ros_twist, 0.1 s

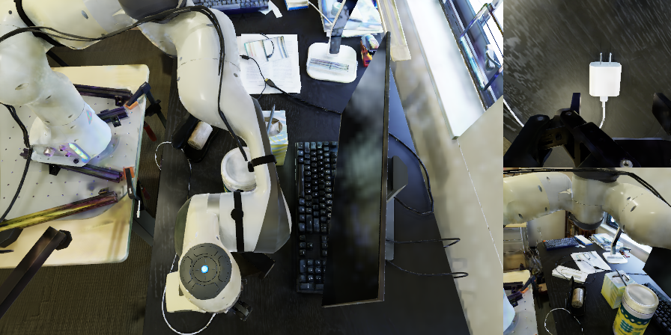R 387 -463 97, 0 0 -100, 76 -65 0, 72. Camera 442 -538 880, 3 45 -89, 100 -7 0

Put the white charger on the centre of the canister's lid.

twist: {linear: {x: 0.001, y: -0.001, z: -0.005}, angular: {x: 0.00, y: 0.00, z: 0.00}}
gripper: {position: 0.072}
